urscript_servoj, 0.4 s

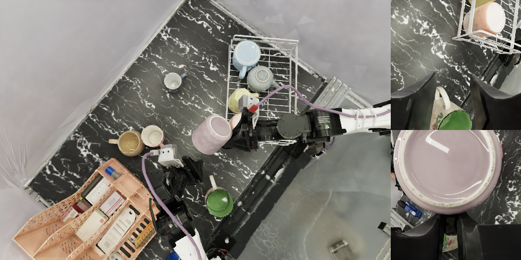R joints 45 63 68 -24 6 34, 250 -43 319, 73 60 -32, 42 -76 -49, 14. L joints -22 86 81 -44 39 -5, 288 65 235, 24 -77 -58, -61 -59 53, 39. Camera 278 68 1057, 9 -10 -99, -78 -62 0
servoj([0.7908, 1.0947, 1.1809, -0.4122, 0.1064, 0.5915]) # right
rq_move(216) # right
servoj([-0.3846, 1.4928, 1.4058, -0.7640, 0.6726, -0.0923]) # left
rq_move(147) # left

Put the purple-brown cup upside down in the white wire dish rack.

servoj([0.7463, 1.1244, 1.3759, -0.7722, -0.0387, 0.2019]) # right
rq_move(255) # right
servoj([-0.5110, 1.3963, 1.4273, -1.1167, 0.4082, 0.1917]) # left
rq_move(144) # left
